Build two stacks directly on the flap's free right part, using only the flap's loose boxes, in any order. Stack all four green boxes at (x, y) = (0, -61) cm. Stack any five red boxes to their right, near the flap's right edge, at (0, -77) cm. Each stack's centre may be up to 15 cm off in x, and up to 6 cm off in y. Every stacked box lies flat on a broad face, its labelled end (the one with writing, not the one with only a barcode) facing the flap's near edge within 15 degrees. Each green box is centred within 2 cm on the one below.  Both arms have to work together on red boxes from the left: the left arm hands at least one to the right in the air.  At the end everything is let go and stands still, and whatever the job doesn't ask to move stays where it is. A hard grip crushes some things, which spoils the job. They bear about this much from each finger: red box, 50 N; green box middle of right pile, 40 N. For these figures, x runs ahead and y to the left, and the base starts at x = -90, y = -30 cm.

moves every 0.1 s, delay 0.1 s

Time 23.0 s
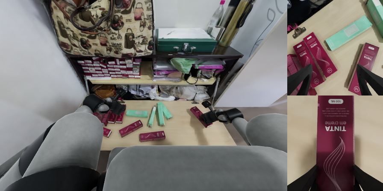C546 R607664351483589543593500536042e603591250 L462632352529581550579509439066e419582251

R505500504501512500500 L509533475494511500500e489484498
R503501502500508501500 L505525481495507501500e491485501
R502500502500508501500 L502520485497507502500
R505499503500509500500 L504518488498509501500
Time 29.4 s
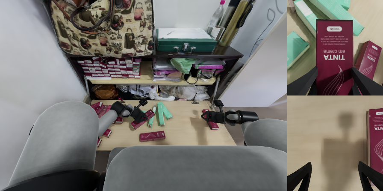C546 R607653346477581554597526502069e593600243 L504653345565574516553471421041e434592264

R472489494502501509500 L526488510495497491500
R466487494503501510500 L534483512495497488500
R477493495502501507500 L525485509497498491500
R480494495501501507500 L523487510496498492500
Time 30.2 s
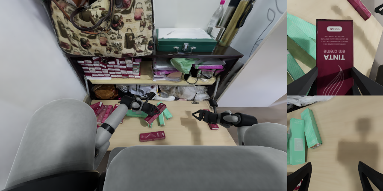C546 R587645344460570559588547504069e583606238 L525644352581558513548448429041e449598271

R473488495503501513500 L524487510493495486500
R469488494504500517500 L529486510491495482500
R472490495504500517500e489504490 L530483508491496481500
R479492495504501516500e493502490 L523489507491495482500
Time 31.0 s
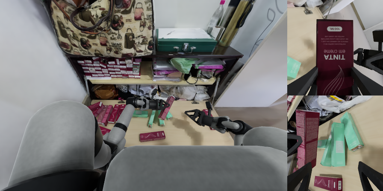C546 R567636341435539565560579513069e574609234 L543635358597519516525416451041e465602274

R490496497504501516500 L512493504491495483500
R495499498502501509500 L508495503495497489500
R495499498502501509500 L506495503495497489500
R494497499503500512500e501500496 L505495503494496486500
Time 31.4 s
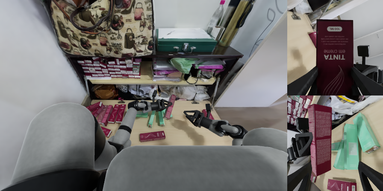C546 R565635341430527567548586516069e572610233 L546634359598505519512409460041e470603274

R495499498503500511500e502500496 L505495503495497488500
R494500497503500511500 L506497501494497488500
R494498497503500514500 L505495503492495484500
R493498497503500515500 L506494503492495483500
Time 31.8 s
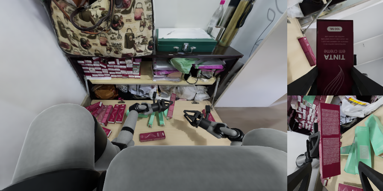C546 R562633341427509568530593521069e571610232 L548631360596487525495405470041e475604274

R495498498503500514500 L506496502492495484500
R497499499502501508500 L503496503496497491500
L501497502499499497500
hold
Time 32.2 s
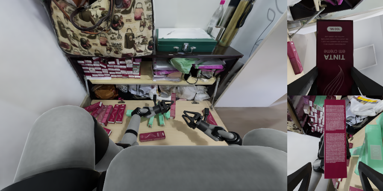C546 R561633340427499568520595523069e571610232 L550631360593477530484404477041e478604273

hold
hold
hold
hold
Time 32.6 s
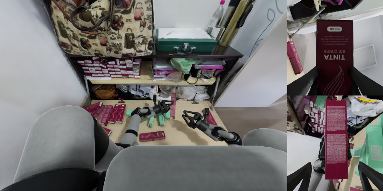C546 R561633340427498568519595523069e571610233 L550631360592477530484404477041e478604273

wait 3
R493502505500499501500
R486503510500498502500
R480504514500498503500
R482501518
R484500517
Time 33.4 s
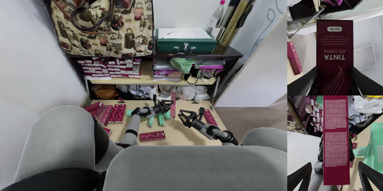C546 R554634343426495567515596524069e569611235 L550631360592477530483404477041e478604273

R486500516
R489501514
R489500512
R493500510
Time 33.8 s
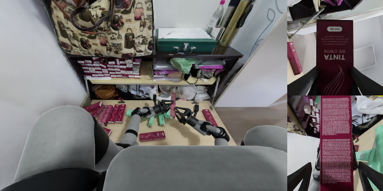C546 R548633349426495567515596524069e566611239 L550631360592477530483404476041e478604273

R494501508
R497502506499500499494
R499501503499499500494
R500501502500499500489
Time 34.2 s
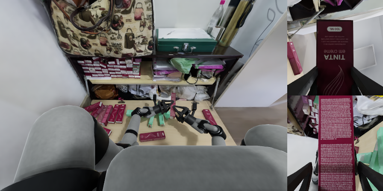C546 R547633351426495567515596523064e565612240 L550631360592477530483404476041e478604273

R500501501500499500489
R500501501500499500489
R499500501500499500489
R499500501500500500489
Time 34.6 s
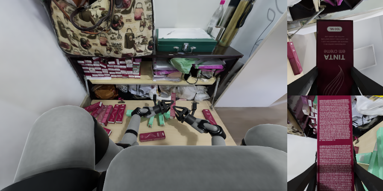C546 R547633351426495567515596523048e565612241 L550631360592476530483404476041e478604273

R499500500500500500489
R500501500500500500494
R500501500500500500494
R500500500500500500494 L499502500500500500528
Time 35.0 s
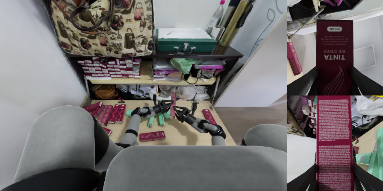C546 R547633351426495567515596523047e565612241 L550631360592476530483404476041e478604273

R500500500500500500505 L499502499500500500528
R505500499 L491504497500500500518
R511500498500500499500 L483507494
R516501499500500496500 L473510490502501502500
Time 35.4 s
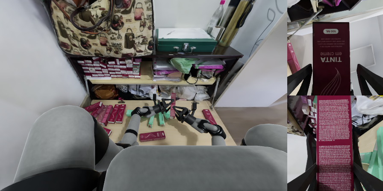C546 R548633351426496567515596523047e566611241 L548629361592474530482405474067e476605272

R519502500499500493500 L466517484502502505500
R515502500499500494500 L472516486501501505500
R516505500498501491500 L480514486505504508500
R520507501497501487500 L486513483509507512500
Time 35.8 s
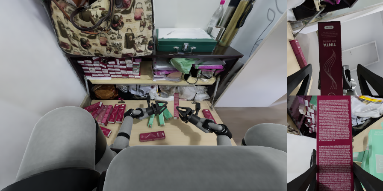C546 R553635350425504567523595521047e570611241 L538633356594478527486405471067e469606269

R524507501497501485500 L487515483511508515500
R524507502497500485500 L486513485511507515500
R523507502497500485500 L488513484511508515500
R525507502496501484500 L487514484512508515500
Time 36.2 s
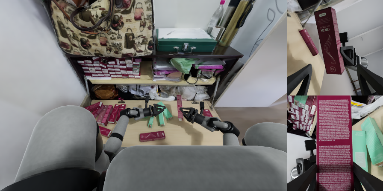C546 R561638350428519566540590517047e574609241 L534636350598492516499409459067e462605267

R530508501497501485500 L487514485511508515500
R535510502497500486500 L488513486510507514500
R529508502498500490500 L491510490507505510500
R528507502499500491500 L489512487506504509500
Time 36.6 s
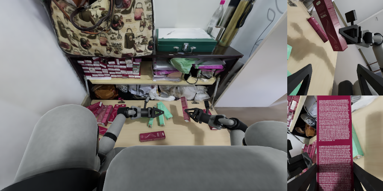C546 R572642350433537565557582512047e580607242 L530639345599508506510417445067e454603265

R532509502499500490500 L486514483507505510500
R536511502498501489500 L484516482507505511500
R535509503498501488500 L482521476508506513500
R534509503498500486500 L480522472510507514500
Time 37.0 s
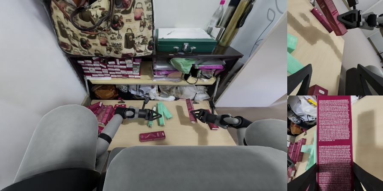C546 R586648350440550563569572508047e587604244 L525643339598522500516427434067e446601262

R533509502498500485500 L479522474511507516500
R530508502497501485500 L479521477511507517500
R524508502497501485500 L483517480511507516500
R522507502497500485500 L484516482511507515500
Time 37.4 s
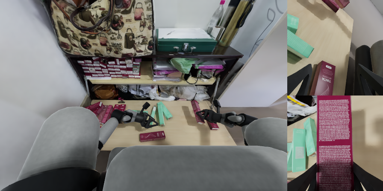C546 R596651351451562561581559506047e592601245 L519648331592540495522441422067e439598258

R520506502497500484500 L485516484511507515500
R519504502497500484500 L486514486511507515500
R515502503497500485500 L488512489511507515500
R514501503497500485500 L489510491511507515500
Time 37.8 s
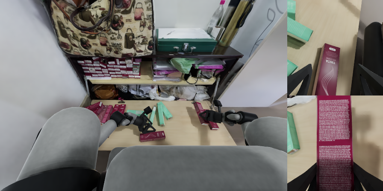C546 R604654350465574557591540503047e594599246 L515652325582557493523458412067e433594256

R508499503499500490500 L491507496508504510500
R507499502499500491500 L492506497508504510500
R509501501498501488500 L491508495509505512500
R507501501498500490500 L494505496507504509500
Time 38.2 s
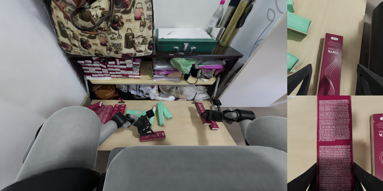C546 R608655351478581555597526501047e595599247 L513654322572569495521472406067e429591256

R506499502498500490500 L491506498508504511500
R509500502497500486500 L490507497511506514500
R508499503498500486500 L493505496511507514500
R507499502498500487500 L491505499511506513500
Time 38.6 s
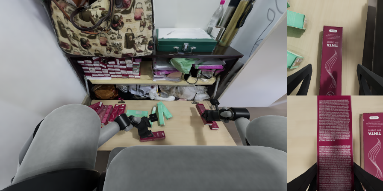C546 R610657351493586551600508501047e595599248 L511656320558581499515489402067e427588257

R506498502499501492500 L492503501507503508500
R502498502 L494502501503500503500
R502497502 L495503501
R502497502 L496503500
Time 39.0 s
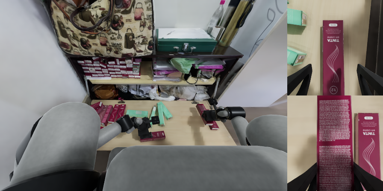C546 R611657351498587549600502501047e595598249 L511656320554584502512495401067e427586259

R502497502 L496503501
R503498502 L496503501
R502498501 L497502501
R502499501 L498502500
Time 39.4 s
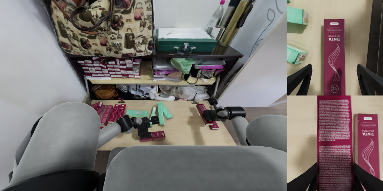C546 R611656351499587549600501500047e595598249 L510656320553585503513496401067e426586259

hold
hold
hold
R508503500 L503508500
R515504500 L507514500
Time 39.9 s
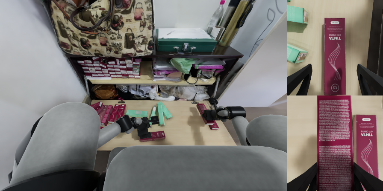C546 R612656351499587550600501500047e595598249 L509657320552585504513496401067e427586259

R520505500 L510518499500499501500
R521504501 L516516498
R519504501 L515516499
R518504501 L512515501
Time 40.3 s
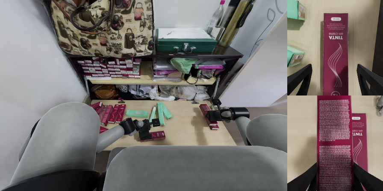C546 R619658351500587550600501500047e597596250 L511664320550586504514497401067e430589259

R517504501 L514513500
R516505500 L513512500
R512507500 L513511499
R509509500 L512511500
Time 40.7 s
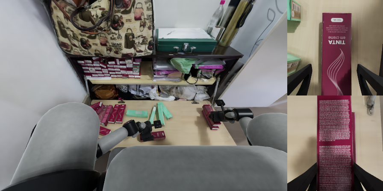C546 R625660351500587550600500499047e599594251 L514669321550586504514497401067e434592259

R506510500 L512509500
R502511500 L511508499
R500510500 L510507499
R498510500 L509507499
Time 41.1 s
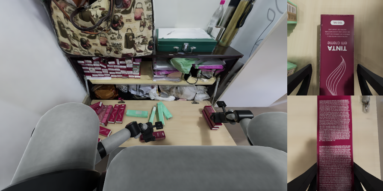C546 R629664351501587550600500499047e600594252 L516673321550586505514497401067e437595260

R498508501 L509506500
R498508501 L508505500
R497505501500499501523 L507502499500500499494
R496503501500499501523 L506500499500500499494
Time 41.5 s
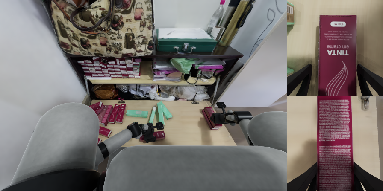C546 R630666351501587550600499499055e600594253 L518676321550586505514497401066e439596260

R496502501500499501515 L505500499499500499489
R496503500 L505500499499500499489
R496503499 L504500499499500499489
R496503499 L504500498500501499489
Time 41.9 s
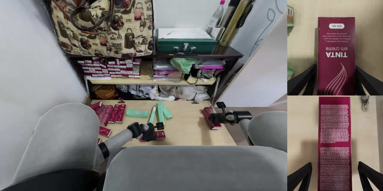C546 R630666351501587550600499500069e600594253 L518676321551586505514497401050e439596260

R497503499 L503500498500501500489
R498503499 L502500498499500500489
R498502499 L502500499499500500489
R499502499 L500500501500500500494
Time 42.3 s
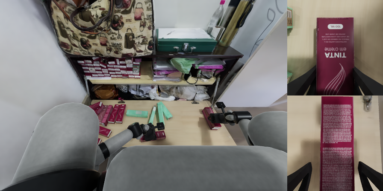C546 R629666351500587550600499500069e600594253 L519675321551586504514497401044e439596260

L500501500500500500494
R499492497 L500491500500500500494
R499484493 L500480501500500500505
R497474488501500503500 L503467504498499496500
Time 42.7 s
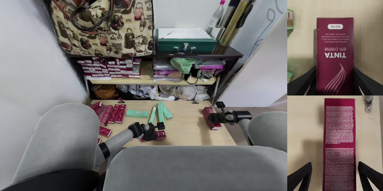C546 R627662351500586551600500501069e600594251 L521672321551586505514497401044e439596260

R495471483500500505500 L501462508495497494500
R485479485501500509500 L503472513492495491500
R476488490503499513500 L507482515490494488500
R473495492503499515500 L509490514489493487500
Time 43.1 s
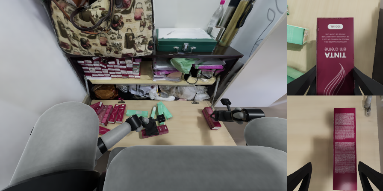C546 R623652347489584554599512502069e600594245 L521661326561580500520485403044e438595262

R474497493503500515500 L516487512489494485500
R469494495503500514500 L515488511489494486500
R465492495503500513500 L512489513490494487500
R471494496502500510500 L509492509493496491500
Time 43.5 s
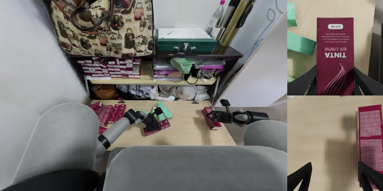C546 R610649346473577558595530504069e597597241 L526656331575566496524466409044e442598263

R473495495501501509500 L510491509494496492500
R469493495502500509500 L512489511493496491500
R464491496502500509500 L512487515493495490500
R478496495501501506500 L508491510495497493500
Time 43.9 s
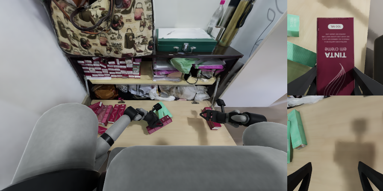C546 R597645345463571559590543505069e592601238 L530653335582557495525455414044e447600264

R478495496502501507500 L512487515494497492500
R473493495502501509500 L517483521491495490500
R472494495502500509500 L516480523494495490500
R474495495502500511500 L517478523493495488500
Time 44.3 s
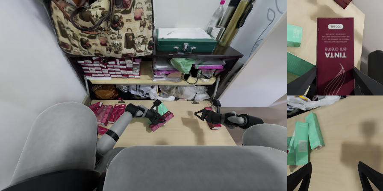C546 R588642344456565562586551507069e586604237 L534649340588548495525446420044e452601268

R470494495502500513500 L517480523490494487500
R469492495503500515500 L517481523489493486500
R471493496504500515500 L518478521490494484500
R476495496504500515500 L515481518489493484500
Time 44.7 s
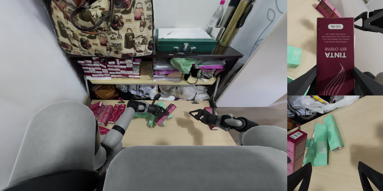C546 R577639343445554564575565509069e580607235 L540642349595531498521431431044e461602272

R478495496504500515500 L512485516489493485500
R481495497504500515500 L512486514489493485500
R483497497503500515500e495502494 L511487511489493485500
R486499497503500515500e497501495 L509488510489493485500
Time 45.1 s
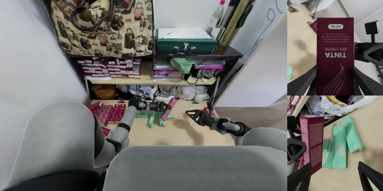C546 R568636342435535567558580515069e575609233 L545636356599510507512417445044e469602276

R488499497503500514500 L508491508489494485500
R493501497501500509500 L506494505493496490500
R493500498502500510500 L505493504493496490500
R493499498503500512500 L504492506492494488500
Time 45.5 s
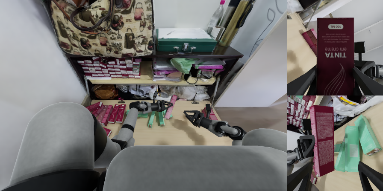C546 R564635342430522568545587519069e573609232 L548634359599495513502410457044e475603276

R494501498502500509500 L503495505493495491500
R494500498502500510500 L504497503492496490500
R494498499503500513500 L502495506490494487500
R494499498503500514500 L502495506489493486500
